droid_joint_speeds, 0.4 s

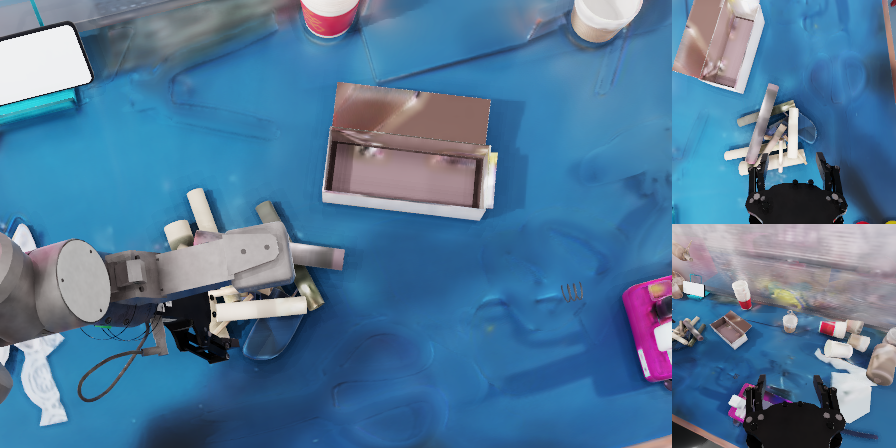R joints -53 30 79 -127 33 42 66, 265 -438 262, 76 32 -57, 38 -93 -1, 70. L joints -42 57 57 -120 -7 50 -66, 320 119 83, 1 -40 -92, -100 -1 0, 70. Camera 164 36 973, 23 -4 -97, -18 -98 0

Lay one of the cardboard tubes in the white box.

[0.00, 0.00, 0.00, 0.00, 0.00, 0.00, 0.00, 0.00, -0.42, 0.00, 0.47, 0.05, -0.02, -0.01, 0.00, 0.00]
